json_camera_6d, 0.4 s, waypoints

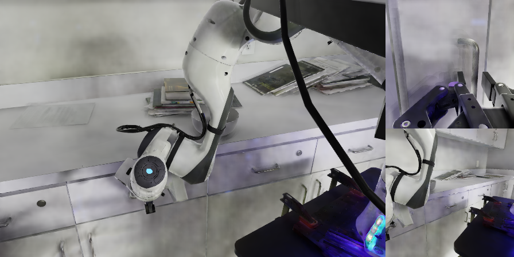R -149 213 969, -15 34 93, 22 93 -31, 29. Camera 504, 0 -89 -45
{"arm": {"position": [-0.149, 0.213, 0.969], "rotation": [0.964, -0.159, 0.215, 0.221, 0.926, -0.307], "gripper": 0.029}}

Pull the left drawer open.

{"arm": {"position": [-0.152, 0.215, 0.968], "rotation": [0.959, -0.165, 0.232, 0.237, 0.914, -0.328], "gripper": 0.029}}
